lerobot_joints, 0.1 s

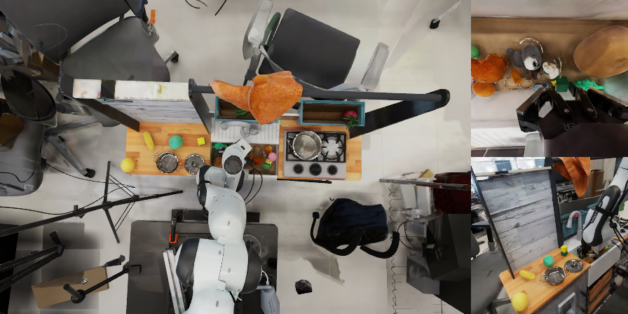R joints -9 78 5 -84 -2 178 -10, 672 -44 -74, 26 4 -96, -7 100 2, 41. Camera 567 -58 1123, 5 -1 -100, 9 -100 1
{"j1.pos": -8.9, "j2.pos": 78.5, "j3.pos": 4.6, "j4.pos": -83.7, "j5.pos": -2.1, "j6.pos": 177.6, "j7.pos": -10.0, "grip.pos": 47}

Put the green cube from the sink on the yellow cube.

{"j1.pos": -9.1, "j2.pos": 78.1, "j3.pos": 4.8, "j4.pos": -84.4, "j5.pos": -2.1, "j6.pos": 178.0, "j7.pos": -10.0, "grip.pos": 47}
